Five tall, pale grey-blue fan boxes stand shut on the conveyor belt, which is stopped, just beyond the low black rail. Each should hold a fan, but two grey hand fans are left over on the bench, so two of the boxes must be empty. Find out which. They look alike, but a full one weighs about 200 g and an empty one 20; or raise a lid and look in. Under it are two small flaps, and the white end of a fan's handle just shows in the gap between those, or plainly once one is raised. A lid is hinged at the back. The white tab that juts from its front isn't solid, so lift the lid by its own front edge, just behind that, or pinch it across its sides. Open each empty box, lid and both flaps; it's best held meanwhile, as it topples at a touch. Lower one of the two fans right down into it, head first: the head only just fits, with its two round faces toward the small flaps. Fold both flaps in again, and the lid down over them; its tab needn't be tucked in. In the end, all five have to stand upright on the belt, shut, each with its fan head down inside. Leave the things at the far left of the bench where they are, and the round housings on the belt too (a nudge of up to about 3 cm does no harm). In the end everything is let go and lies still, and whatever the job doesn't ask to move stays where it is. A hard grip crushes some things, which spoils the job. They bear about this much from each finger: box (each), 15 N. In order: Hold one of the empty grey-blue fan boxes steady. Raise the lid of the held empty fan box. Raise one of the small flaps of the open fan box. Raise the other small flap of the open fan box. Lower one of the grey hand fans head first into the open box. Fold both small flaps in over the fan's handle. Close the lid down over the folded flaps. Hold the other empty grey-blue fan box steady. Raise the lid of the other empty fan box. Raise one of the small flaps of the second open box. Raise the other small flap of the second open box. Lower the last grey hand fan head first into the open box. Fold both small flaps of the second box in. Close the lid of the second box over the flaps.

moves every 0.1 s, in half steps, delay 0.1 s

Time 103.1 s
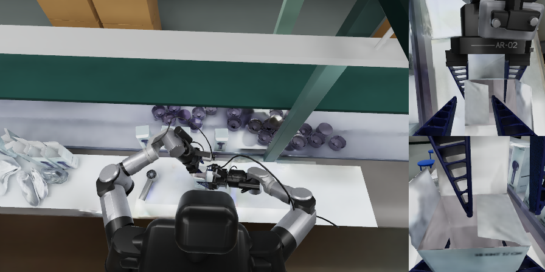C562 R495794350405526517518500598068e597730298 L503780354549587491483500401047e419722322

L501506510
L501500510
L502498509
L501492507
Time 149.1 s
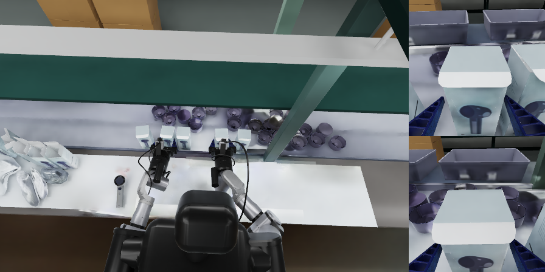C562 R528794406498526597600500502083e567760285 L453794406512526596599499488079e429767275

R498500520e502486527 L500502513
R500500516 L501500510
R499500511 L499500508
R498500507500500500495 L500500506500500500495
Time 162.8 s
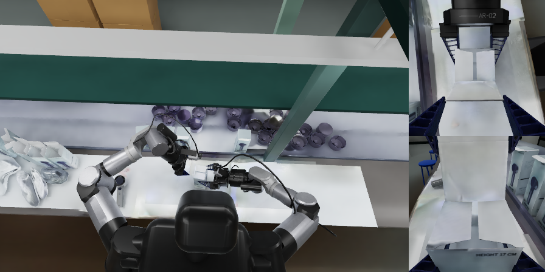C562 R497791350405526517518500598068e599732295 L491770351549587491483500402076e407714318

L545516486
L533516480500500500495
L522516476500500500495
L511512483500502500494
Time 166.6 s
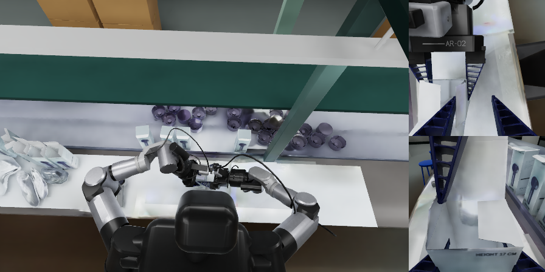C562 R497791350405526517518500598068e599732294 L500774335549587492483500401047e408718318

L503478513
L509478545
L512484571
L513494575
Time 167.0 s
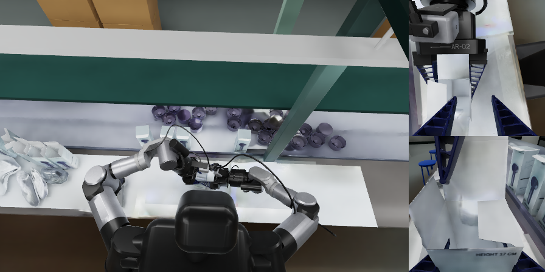C562 R497791350405526517518500598068e599732294 L501770342549587491482500402047e410717319

L511496566
L510512552
L509528545
L505542525
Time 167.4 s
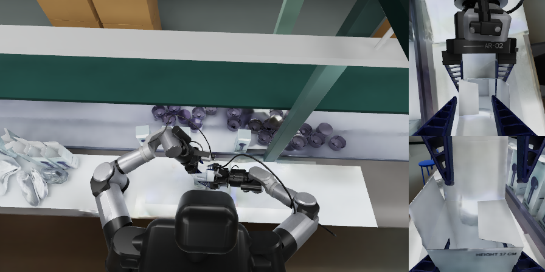C562 R497791350405526517518500598068e599732294 L503773353549587492483500402047e416718322

L502548509
L500540503
L501526504
L502512509
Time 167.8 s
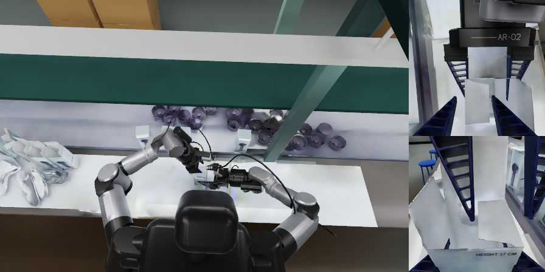C562 R497791350405526517518500598068e599732294 L503780355549587492483500401047e418721322

L502504509
L502500509
L502498509
L502490509
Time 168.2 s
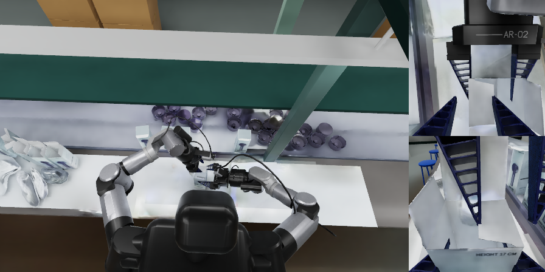C562 R497791350405526517518500598068e599732294 L503781356549587491483499401047e419721322

L503482510
L503474513
L504472517
L505472525
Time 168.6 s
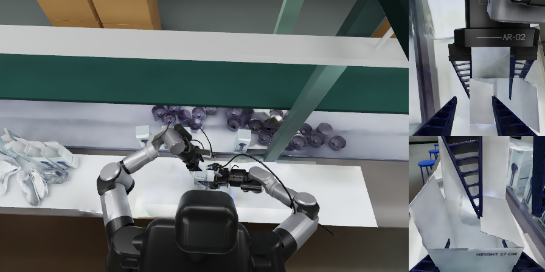C562 R497791350405526517518500598068e599732294 L503778357549587490483499402047e421720323

L506474532
R499500496 L504484530
R499500496 L504492517
L505496512
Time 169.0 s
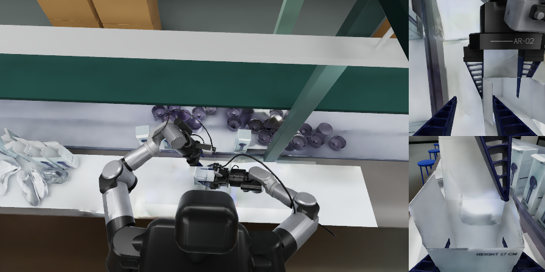C562 R497792350405526517518500598068e599732294 L504775362549587492483500401047e423718324

L505496512
L503496510
L503496510
L504496507
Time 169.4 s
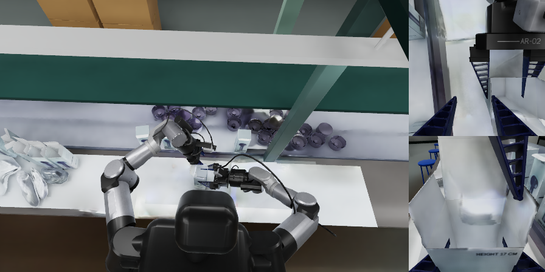C562 R497792350405526517518500598068e599732294 L504775364549587492483500401047e425718325

L503496503
L501496502
L503496500
L503496500
L503496500
hold
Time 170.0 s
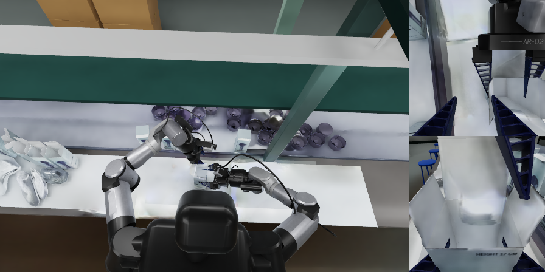C562 R497792350405526517518500598068e599732294 L505775364549587492483500401047e426717325

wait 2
L500470500
L498440501
L500438503
L471466506506490498500
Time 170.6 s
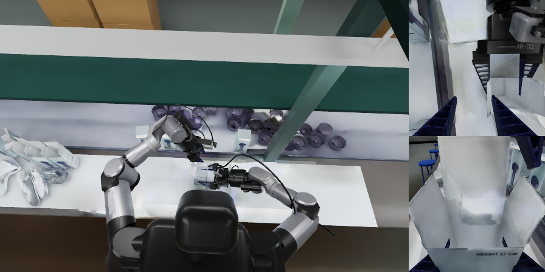C562 R497792350405526517518500598068e599732294 L505766364549587491483500401047e423715325

L441484508510480494500
L441494508509482495500
L447506502509484495500
L438516507510478494500
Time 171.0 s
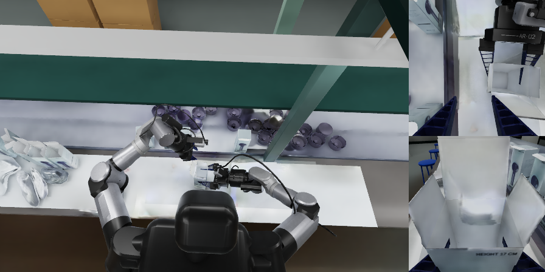C562 R497792350405526517518500598068e599732294 L494764366553585504496507400047e411715320

L431524505510478494500
L434524503510480494500
L433524504512478493500
L433522504510478494500
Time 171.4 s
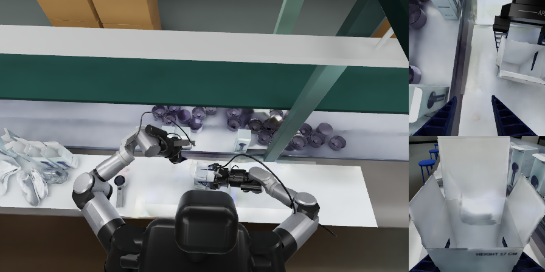C562 R497792350405526517518500598068e599732294 L480768369555581520513516402047e397717309

R500494503501508502500 L435522500509478492500
R501488504500514500500 L432522500509476492500
R501488502498514501500 L435526497509478495500
R500492506498518501500 L437524490509478495500
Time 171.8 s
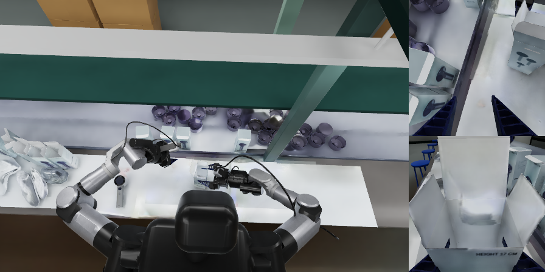C562 R497790351406526524525499597068e601732291 L466772370554576535529522407047e386717296

R501498507500524500500 L433524483508476494500
R500500503498524501500 L438524482505476493500
R500500503498524501500 L443526472503476495500
R500500506498526501500 L444526464503476495500
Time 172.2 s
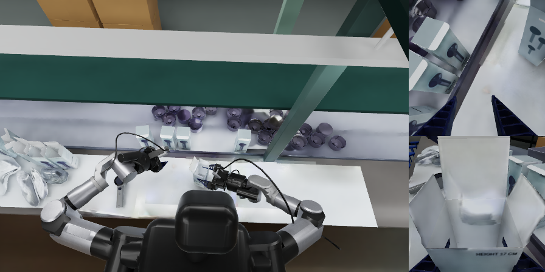C562 R498790353412526540541499591068e603735286 L453776367550572549547525415047e378714283

R495500504498524501500 L445526460502478496500
R497500503498524501500 L446524457502478496500e482488432
R498500504500524503500 L447524453500476494500e485494426
R498500504500524503500 L448526450500474494500
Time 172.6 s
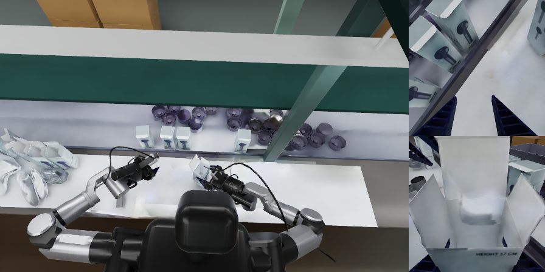C562 R498789355421526555557499582068e602741278 L442781359543569558561525425047e374711269

R501502507498524501500 L448526450500476494500
R500500506498524501500 L448526450502476493500
R500500506498524501500 L446524451500476494500
R500500506498524501500 L446524451500474494504
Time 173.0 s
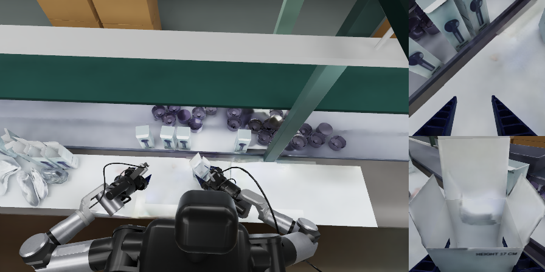C562 R498790357430526566569499573068e598748272 L432785351536566566573524436047e374713254

R501500507500524500500 L446522454502474493500
R501500504498526501500 L447524453502474493500
R501500504498526501500e447544453 L446522454500474494500
R500500506498524501500 L447522453500474494500
